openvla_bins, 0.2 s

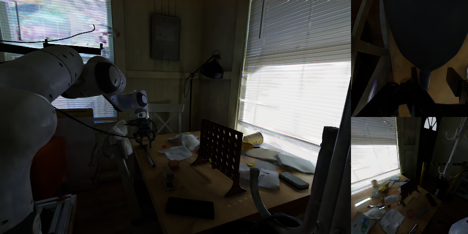R -173 179 1021, 15 98 -13, 94 -10 33, 46. Camera 430, 2 -98 -21

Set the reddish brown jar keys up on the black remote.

148 117 111 118 137 128 161
